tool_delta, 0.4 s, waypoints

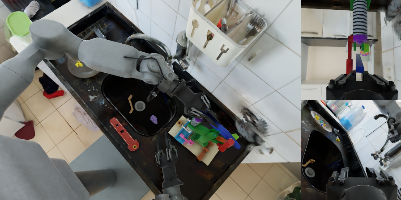R 50 748 113, -15 18 97, 58 -78 23, 46. L 224 600 131, 74 23 -63, 65 0 76, 14. Camera 1080, 0 94 34, 100 0 0

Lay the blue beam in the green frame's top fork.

R500500500500500500501 L513501504501499501486
